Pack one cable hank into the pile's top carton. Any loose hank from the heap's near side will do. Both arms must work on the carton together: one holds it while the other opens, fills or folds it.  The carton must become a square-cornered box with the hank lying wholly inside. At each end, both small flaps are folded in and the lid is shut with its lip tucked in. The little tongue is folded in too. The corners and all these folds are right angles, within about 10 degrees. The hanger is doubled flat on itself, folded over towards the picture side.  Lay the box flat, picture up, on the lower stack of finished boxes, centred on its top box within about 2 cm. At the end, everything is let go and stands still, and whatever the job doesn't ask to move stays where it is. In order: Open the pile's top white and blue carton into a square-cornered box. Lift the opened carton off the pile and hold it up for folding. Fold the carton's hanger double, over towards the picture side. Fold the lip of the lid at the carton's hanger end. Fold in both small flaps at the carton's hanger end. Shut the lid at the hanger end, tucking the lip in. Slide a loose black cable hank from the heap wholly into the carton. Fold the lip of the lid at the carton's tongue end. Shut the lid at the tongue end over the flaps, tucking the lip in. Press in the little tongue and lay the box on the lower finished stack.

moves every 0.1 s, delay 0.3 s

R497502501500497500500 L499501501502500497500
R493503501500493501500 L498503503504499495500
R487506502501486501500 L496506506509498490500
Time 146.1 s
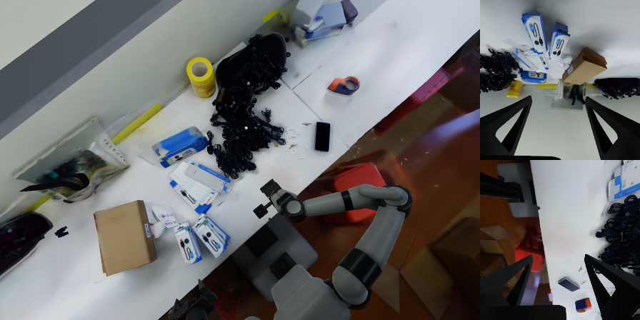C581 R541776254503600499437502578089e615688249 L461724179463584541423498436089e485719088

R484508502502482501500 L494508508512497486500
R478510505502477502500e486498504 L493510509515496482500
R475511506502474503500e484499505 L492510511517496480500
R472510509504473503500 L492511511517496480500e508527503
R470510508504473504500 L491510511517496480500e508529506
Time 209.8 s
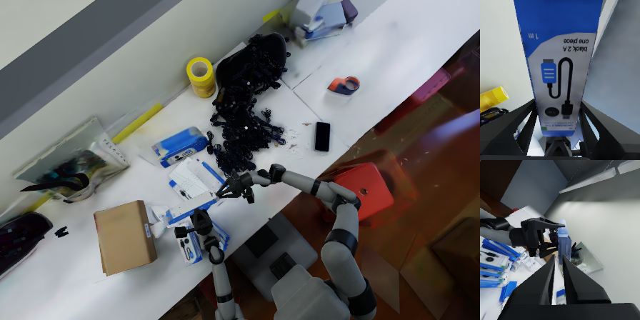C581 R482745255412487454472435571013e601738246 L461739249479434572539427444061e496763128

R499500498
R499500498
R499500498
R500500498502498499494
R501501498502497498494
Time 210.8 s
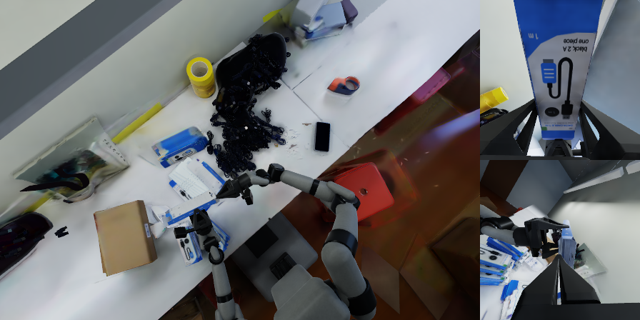C581 R481746253414492449467433566000e599737247 L461739248479433571539427444061e496763128

R497501495505491493500
R497500496504492494500
R497500497503494495500
R497500497502496497500
R498499499501497498500
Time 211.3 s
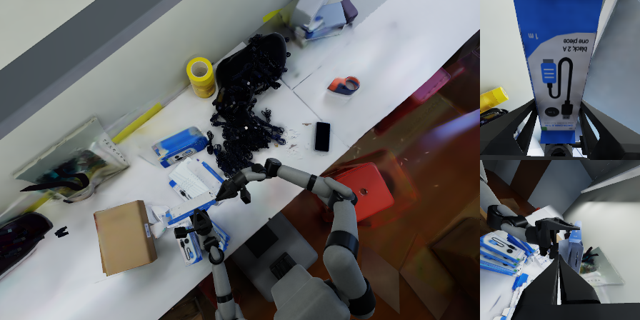C581 R480747251423506436450432554000e595733250 L461739248479433571539427444061e496763128

hold
hold
hold
hold
R500499500500500500514
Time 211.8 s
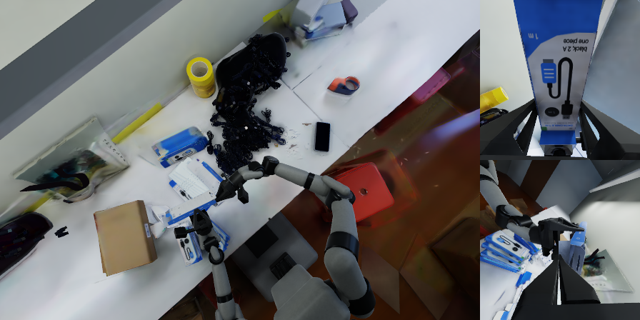C581 R479747250427511432444433549000e593731251 L461739248479433571539427444061e496763128

R500499500500500500514
R500500500500500500511
hold
hold
hold
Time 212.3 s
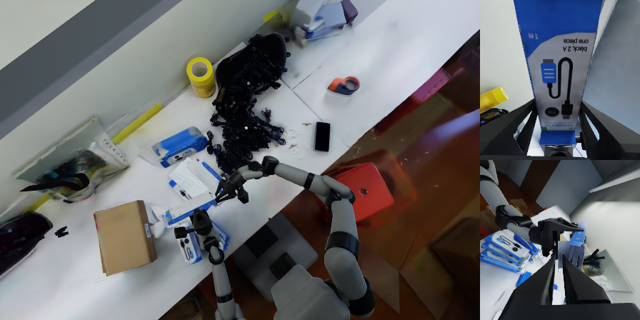C581 R479747250427511432444433549013e593731252 L461739248479433571539427444061e496763128

hold
R506499507
R513497514
R513500512485502494508
R510501509472504489508
R508506503464504484511
R508505501461504483508
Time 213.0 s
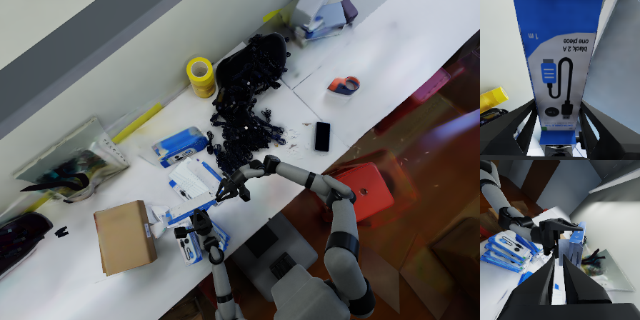C581 R481746252427508432444437553015e594730252 L461739248479433571539427444061e496763128

R507503504461504483515
R505501505462504484512
R502500502463505485526
R500499501464505485521
R499499501465504485531
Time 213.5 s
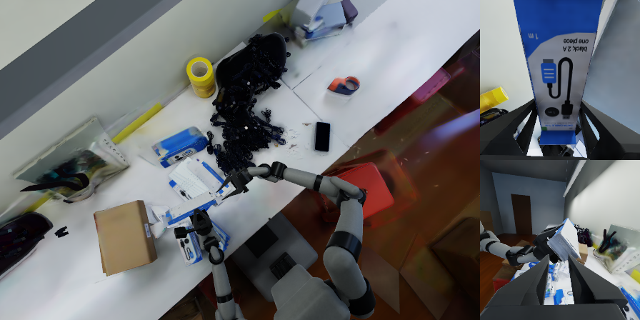C581 R484745255421484441440500580035e601727251 L461739248479433571539427444061e496763128

R498499502465504484522
R495498499473504488521
R492497496481503492511
R490497496491501496506
R490499495
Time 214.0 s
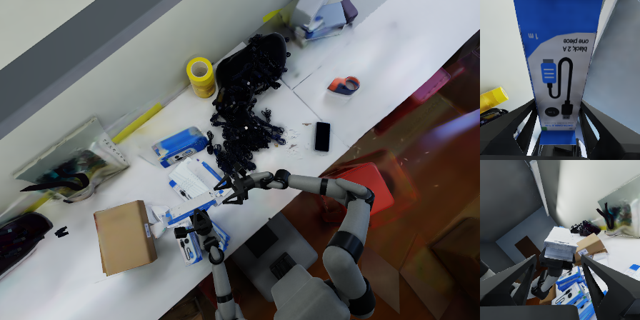C581 R482745255411474462455564562079e606724251 L461739248479433571539427444061e496763128

R491498496
R494500497
R497502499
R499502500
hold
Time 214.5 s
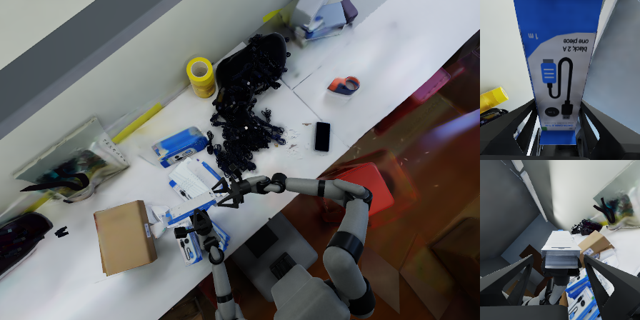C581 R478743253409473467459573554087e605724251 L461739248479433571539427444061e496763128

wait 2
R500503500501500498492
R499504500502500496492
R500503500501501498477
R501502500500502500482
R499501501499504502474
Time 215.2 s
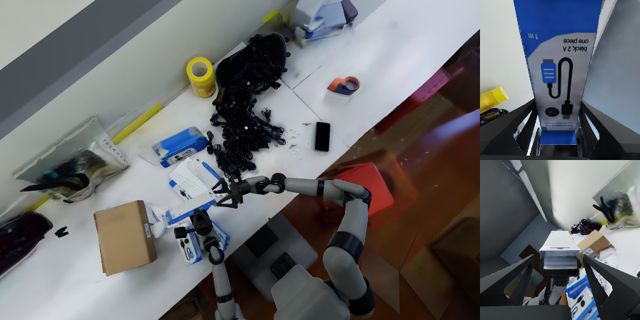C581 R478744253409475467460574554082e604724251 L461739248479433571539427444061e496763128

R497497501498505504483
R494496500498505504482
R492494499497504504492
R500496501498503502500
R509499504
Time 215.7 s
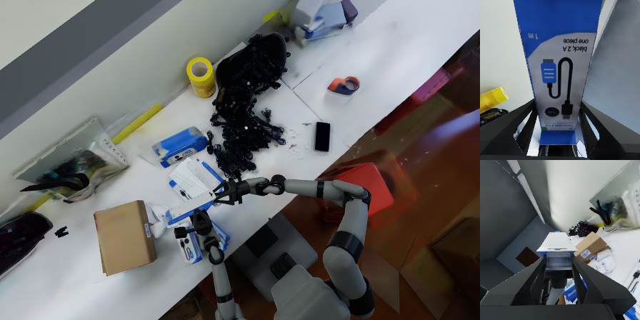C581 R477744254408474472462574556040e605725251 L461739248479433571539427444061e496763128

R516503507
R518506507
R516509499499501502509
R514512492499502503509
R508514485499502502509
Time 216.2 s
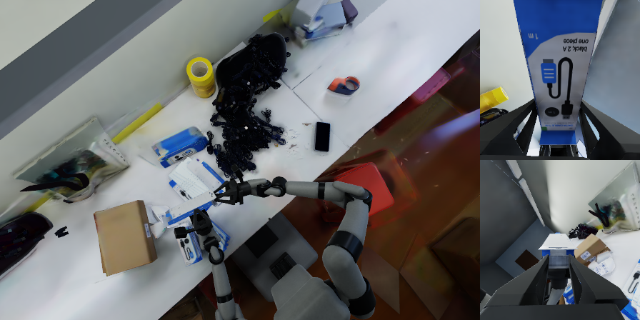C581 R479745254407472474462574556033e606726250 L461739248479433571539427444061e496763128

R502513482499502501505
R492506484499503503500
R486502485499503504500
R482497488499502503500
R482496493
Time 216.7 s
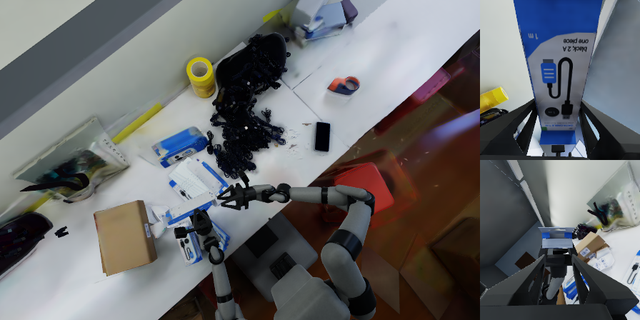C581 R483750249407469478462574555045e609729248 L461739248479433571539427444061e496763128

R486493499
R491492502
R499493507
R504495508
R507495510
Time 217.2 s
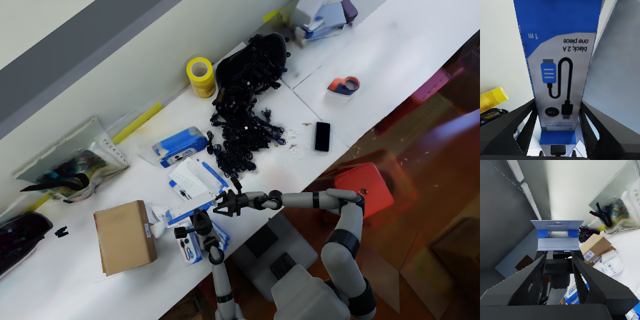C581 R475749245408466481461574555045e604735246 L461739248479433571539427444061e496763128

R507493512
R505491513502498499500
R504491514502496498500
R503489516504494496500
R501487517506493495500
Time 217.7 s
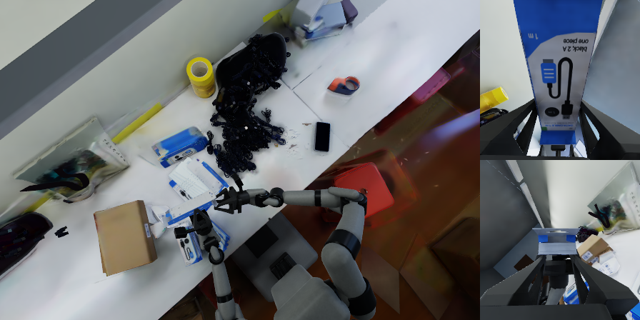C581 R477749247407468480462575555045e605732247 L461739248479433571539427444061e496763128

R499485514506493496500
R497486510504494497500
R495491505503495497494
R494493504503496498494
R492492500502497499494
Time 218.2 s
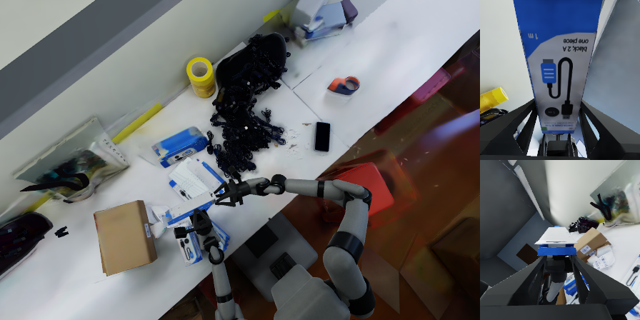C581 R478746252408479466462574555045e604724251 L461739248479433571539427444061e496763128

R492493498502497499500
R494494498502497499500
R495495499
R497496499
R498497500
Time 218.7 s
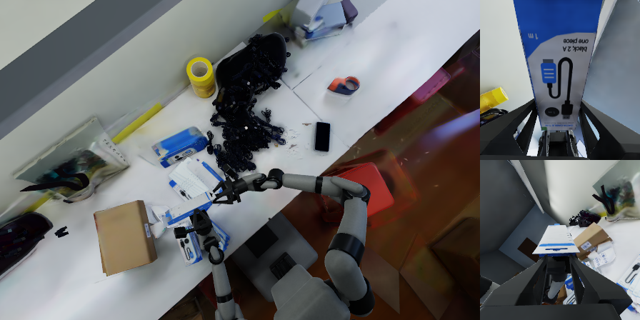C581 R475745252410484459463575554037e602721253 L461739248479433571540427444061e496763128

R498497500
R498497500
R498497500
R499497500
R499497500
R499498501
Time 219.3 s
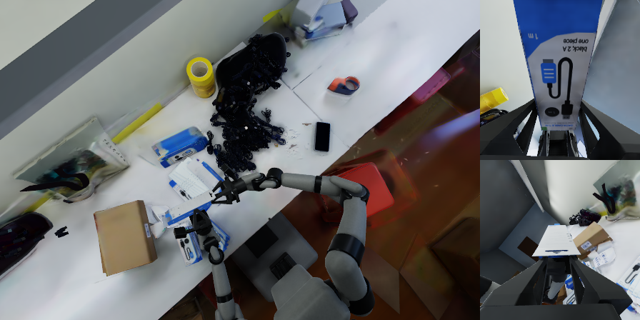C581 R475744252410485459462575555037e601721253 L460739248479433571540428444061e496763128

R499498501
R499498500
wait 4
R509500505
R518502509
R522503512
R522507513
R512498514500498498500
R505493516500497497500
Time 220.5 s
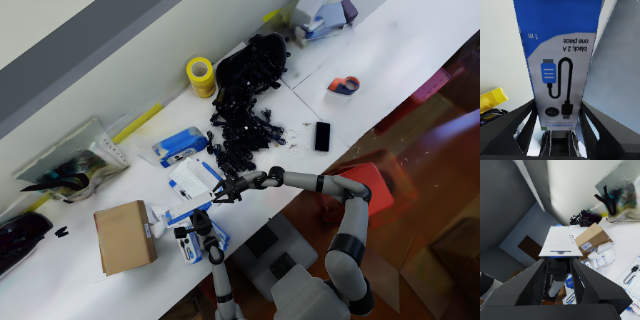C581 R477743254411485458461573556037e602719254 L461739248479433571539427444061e496763128

R499489517501497497500
R495487512501496498500
R492494502501496497500
R490499496501496497500
R494505492501496496500
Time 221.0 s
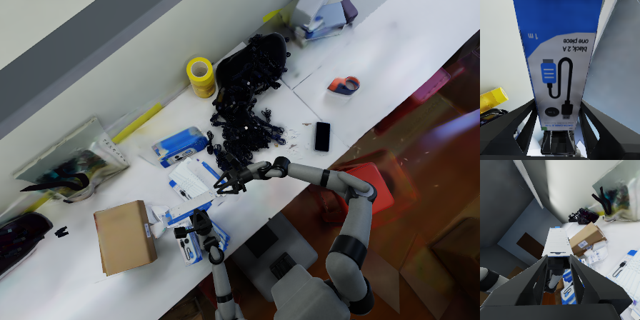C581 R480740261412489455462573557037e603714255 L461739248479433571539427444061e496763128

R499511492501496496500
R504513494501498497500
R505513495
R505512496
R505510498
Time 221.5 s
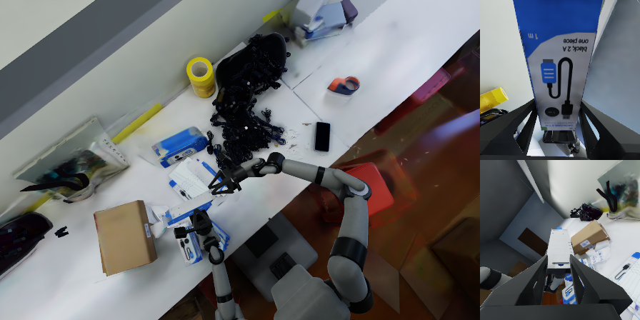C581 R476737260414493449461573556037e598713256 L461739248479433571539427444061e496763128

R505509499
R505509499
R503506500
R502503500
R501502500
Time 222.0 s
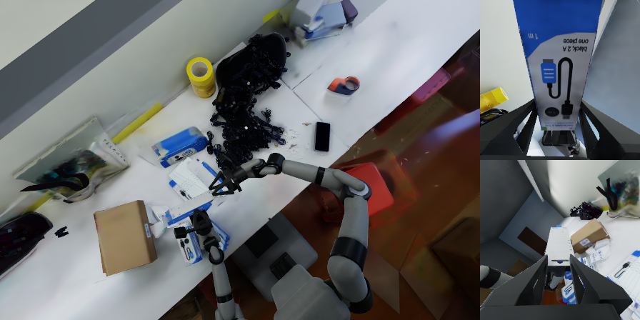C581 R477739259414494449461573556037e598713256 L461739248479433571539427444061e496763128

R501502500
hold
hold
hold
hold
